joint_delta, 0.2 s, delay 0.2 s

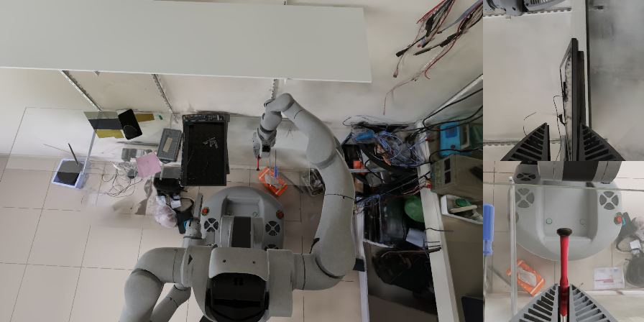R joints 20 -12 -129 -49 0 57 46, 489 -66 27, -17 10 -98, 1 100 10, 8. L joints 127 18 18 -99 78 19 52, 271 198 40, 100 -6 0, 0 4 -100, 30. Camera 35 -5 1269, 32 2 -95, 5 -100 0

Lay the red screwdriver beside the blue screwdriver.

R488509503527493520492516 L500500500500500500500502
